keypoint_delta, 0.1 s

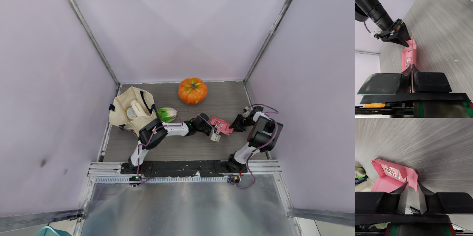R 377 927 442, -36 87 33, 80 47 -37, 29. L 239 870 407, 89 45 1, -32 64 -70, 1. Camera 951, -2 87 50, 100 3 0

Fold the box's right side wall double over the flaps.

R501495501507504497496496503 L499499501499501510496507504
